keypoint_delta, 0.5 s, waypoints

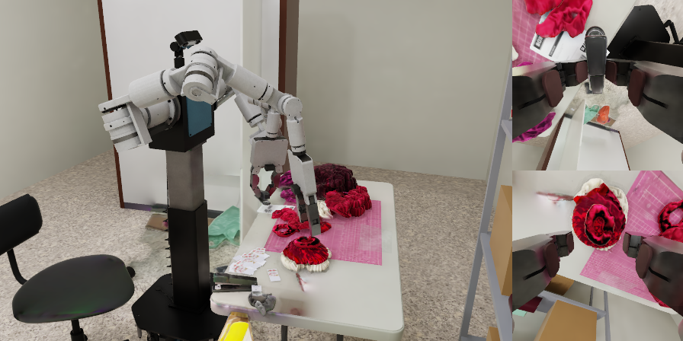R 194 757 1493, 17 99 3, -21 0 98, 101. L 32 826 1944, -10 99 13, -95 -6 -31, 30. Camera 900, 0 34 94, 100 0 0

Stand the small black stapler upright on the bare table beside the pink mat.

R500500500500500500500500500 L476498327512502469507501424
